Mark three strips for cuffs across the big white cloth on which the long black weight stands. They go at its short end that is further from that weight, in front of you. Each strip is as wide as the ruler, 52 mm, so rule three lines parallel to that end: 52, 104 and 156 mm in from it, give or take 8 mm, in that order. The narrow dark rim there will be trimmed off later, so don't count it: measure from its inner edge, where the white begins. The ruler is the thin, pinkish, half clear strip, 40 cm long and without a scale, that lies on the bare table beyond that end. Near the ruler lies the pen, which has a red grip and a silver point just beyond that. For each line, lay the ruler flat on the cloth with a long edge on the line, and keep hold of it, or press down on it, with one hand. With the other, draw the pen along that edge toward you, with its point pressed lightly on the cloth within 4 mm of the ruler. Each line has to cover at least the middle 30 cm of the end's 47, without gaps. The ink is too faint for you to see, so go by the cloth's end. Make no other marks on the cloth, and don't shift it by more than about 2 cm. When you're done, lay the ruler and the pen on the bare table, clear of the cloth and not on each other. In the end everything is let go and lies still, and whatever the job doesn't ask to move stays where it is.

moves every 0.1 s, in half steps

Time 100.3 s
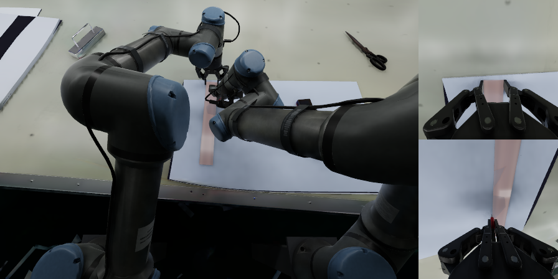C565 R512680379478593531403475505010 L503689407500600500600500495051

R500500484
R499500482
R498502483
R498502483
R498502483
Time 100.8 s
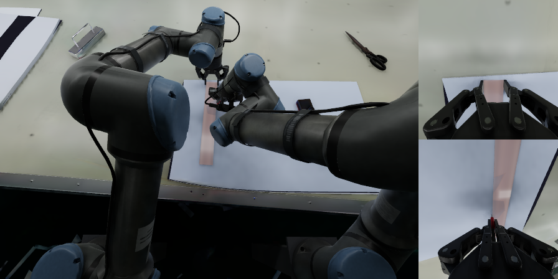C565 R511680376478592531403475505010 L503689407500600500600500495051

R499500482
R499500482
R499500482
R499500482
R499500482
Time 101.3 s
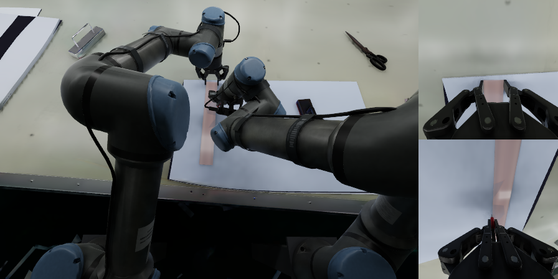C565 R511680373478593531403475505010 L503689407500600500600500495051

R500500484
R499500485
R498500483
R498502483
R499502482
